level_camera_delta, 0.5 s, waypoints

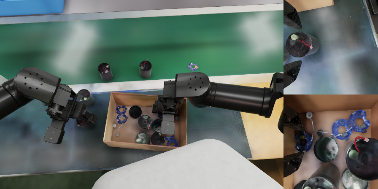R 100 839 250, 0 100 5, -100 0 10, 52. L -249 792 208, 0 100 0, -97 0 24, 74. Camera 861, 0 93 38, 100 0 0

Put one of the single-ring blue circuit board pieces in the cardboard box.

R500509499500500500493 L500500500500500500501
